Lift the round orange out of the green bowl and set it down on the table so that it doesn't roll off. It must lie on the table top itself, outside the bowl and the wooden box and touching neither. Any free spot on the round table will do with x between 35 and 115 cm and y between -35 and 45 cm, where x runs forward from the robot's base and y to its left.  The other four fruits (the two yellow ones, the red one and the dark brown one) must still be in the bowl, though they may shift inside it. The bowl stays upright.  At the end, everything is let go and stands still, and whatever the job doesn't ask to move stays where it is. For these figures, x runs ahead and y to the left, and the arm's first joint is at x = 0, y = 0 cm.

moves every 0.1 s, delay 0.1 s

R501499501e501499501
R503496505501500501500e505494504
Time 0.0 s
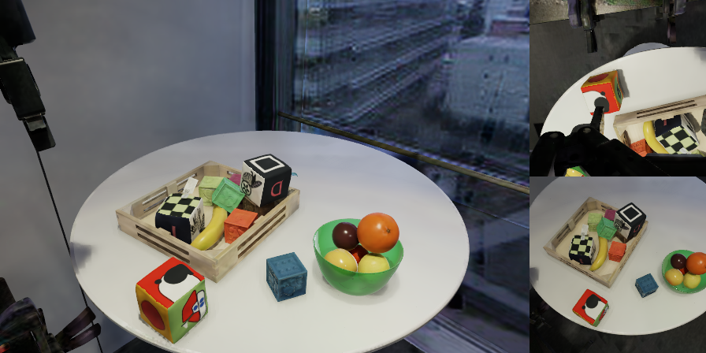C530 R427548355513599496443511581088e339473267

R507492512502500503500e511488510
R512489518503500505500e519481516
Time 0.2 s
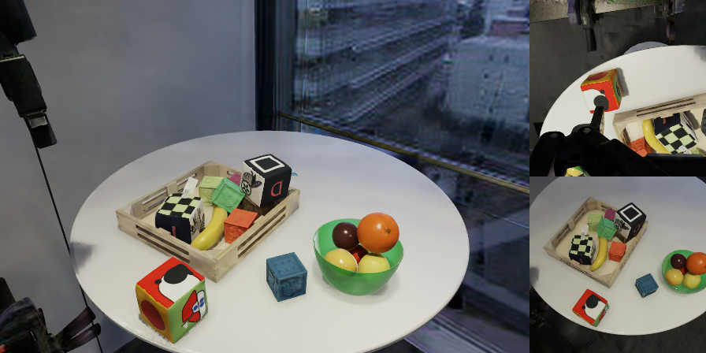C530 R429546358511599498442508581088e342471270

R518487522503501506500e525477522
R524485525503502506500e529476525
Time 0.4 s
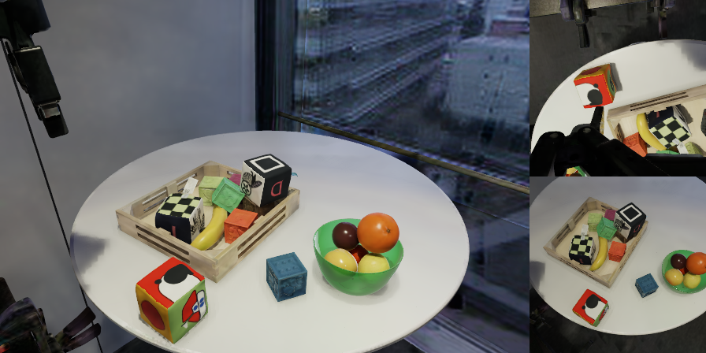C530 R432544362508600500443504582088e346467273

R530485528504502506500e534476529
R538487529505502506500e539477533
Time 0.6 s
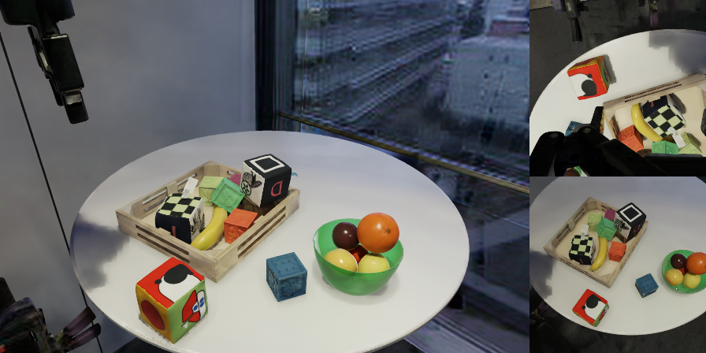C530 R438540367504600503444500583088e353462279

R546490529505503507500e544479536
R553493528504505507500e550482541
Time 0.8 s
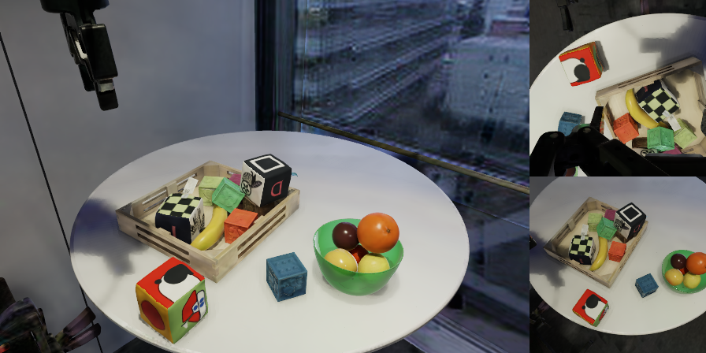C530 R447538373499600507446494584088e362458286

R561498528503506506500e554487544
R567505524503506505500e555493544
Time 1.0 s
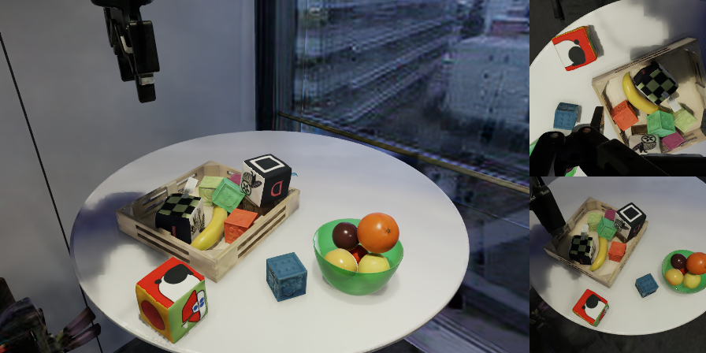C530 R460538379495599509451490586088e373455295

R571511520503506504500e557500544
R575517515502506503500e557506543
